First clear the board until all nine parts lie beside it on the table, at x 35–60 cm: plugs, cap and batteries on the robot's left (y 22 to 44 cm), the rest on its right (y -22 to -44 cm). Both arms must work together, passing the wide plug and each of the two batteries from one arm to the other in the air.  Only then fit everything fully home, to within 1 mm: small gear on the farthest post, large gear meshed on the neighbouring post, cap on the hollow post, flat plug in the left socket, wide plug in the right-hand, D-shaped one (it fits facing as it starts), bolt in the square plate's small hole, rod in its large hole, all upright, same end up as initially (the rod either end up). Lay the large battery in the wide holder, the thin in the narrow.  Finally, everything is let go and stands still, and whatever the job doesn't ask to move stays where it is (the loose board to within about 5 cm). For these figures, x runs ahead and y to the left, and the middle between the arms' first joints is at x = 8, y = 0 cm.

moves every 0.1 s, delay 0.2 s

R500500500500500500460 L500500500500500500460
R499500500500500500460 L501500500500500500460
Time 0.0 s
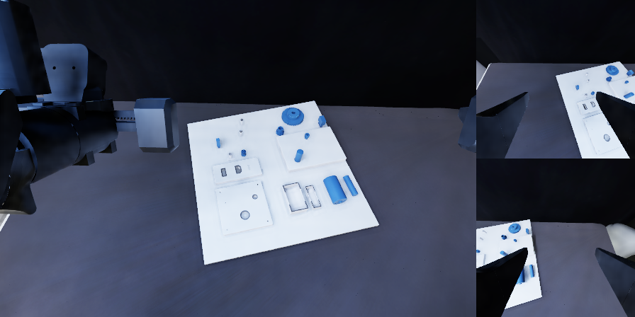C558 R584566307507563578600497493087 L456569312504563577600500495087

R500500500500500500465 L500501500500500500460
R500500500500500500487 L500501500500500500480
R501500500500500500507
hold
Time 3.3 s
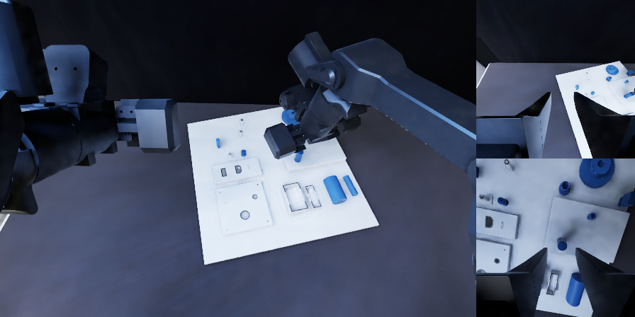C558 R530615329493598520592499539036 L456569312505564577600500494029

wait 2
R500509501
R502528503
R503534502
R503521501
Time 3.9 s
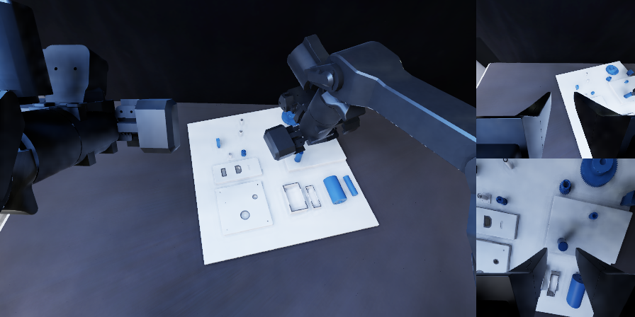C558 R530618329493598520592499539036 L456569312505564577600500494029

R501505499
hold
hold
hold
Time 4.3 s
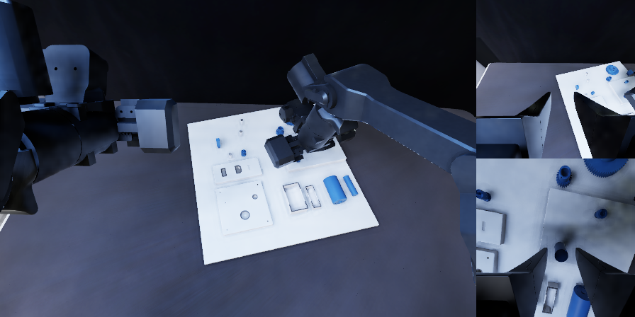C558 R531625329493598520592499538036 L456569312505564577600500494029

hold
R500501500500500501473
R500500500500500501473
R499500499499500500486
hold
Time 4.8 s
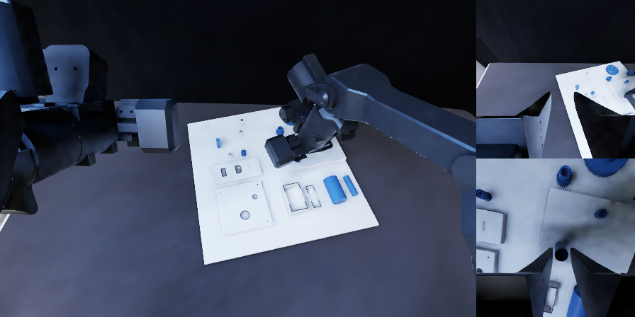C558 R531625329492598519592500538012 L456569312505564577600500494029

hold
hold
R500482500500500500505
R501462499
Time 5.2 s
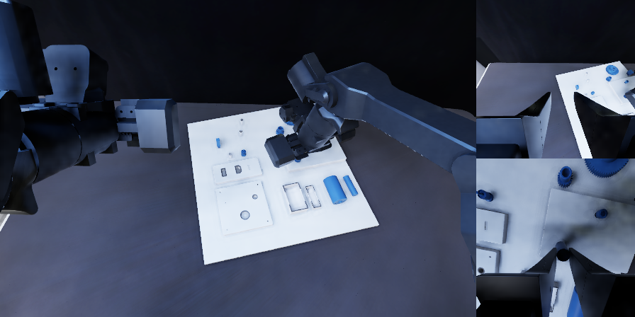C558 R531624329492598519592500538012 L456569312505564577600500494029

R515455501501492500500
R530460502501485499500
R523479502500488500500
R507493500500496500500
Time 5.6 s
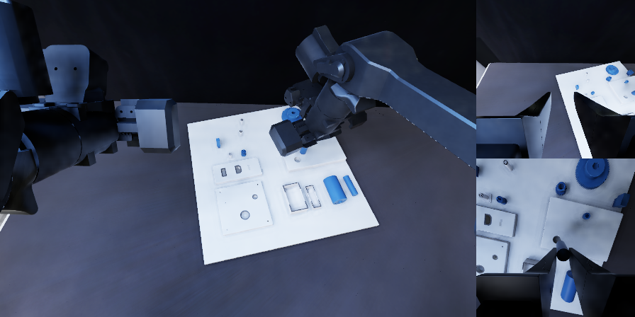C558 R537610330491598519588499547012 L456569312505564577600500494029

R498500499
hold
hold
hold
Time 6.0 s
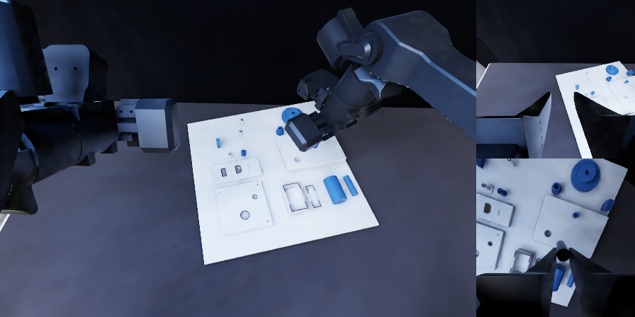C558 R538608330490598518586499551012 L456569312505563577600500494029

hold
R513505504500503500500
R546516514500510500500
R584529520500518500500
R604536515501523500500
R598534504502521500500
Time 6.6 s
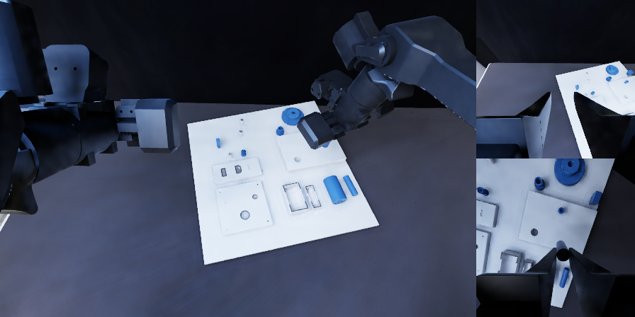C558 R555614334493598519592499539012 L456569312505563577600500494029

R567523497501514500500
R528509497500506500500
R504500500
R498499500
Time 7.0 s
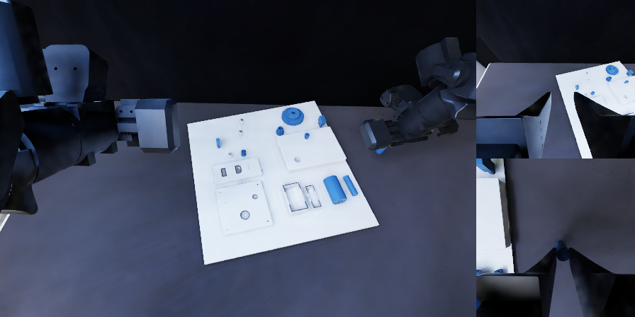C558 R584624334497598521598499518012 L456569312505563577600500494029

hold
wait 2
L501501502499500500500
L503503508497500499500
L505509516493499498500
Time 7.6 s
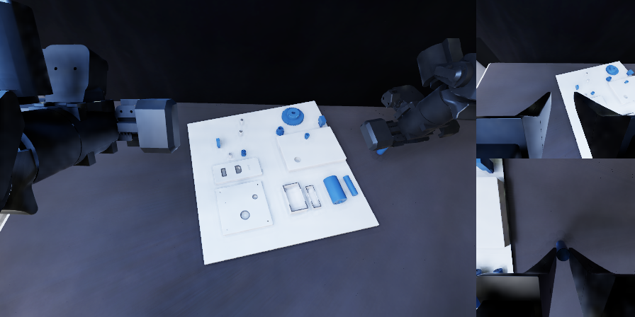C558 R583623334497598522598499519012 L456569312505564577600500494029

L510516523489498497500
L513522528486497497500
L516527532485496497500
L520534535484496497500
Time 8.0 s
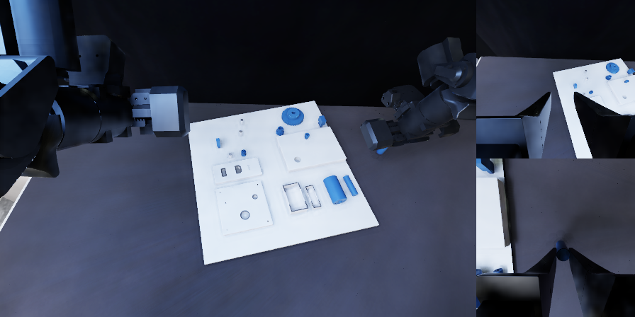C558 R583623334497598522598499519012 L459573319505572570600496496029

L522542534482496498500
L522547533482495499500
L524550529482495500500
L524552524483495501500
